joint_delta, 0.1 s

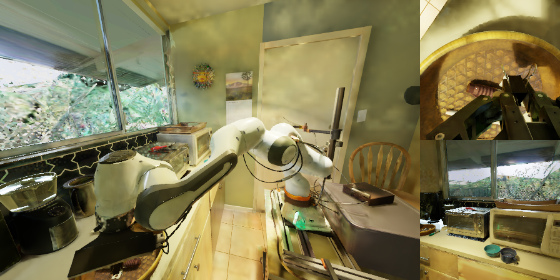R joints 56 49 -12 -59 1 119 91, 563 596 306, 21 5 -98, 67 72 18, 18. Camera 197 759 733, 36 -91 -22, -93 -36 -3

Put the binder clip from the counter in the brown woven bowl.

R496522503494493543475483
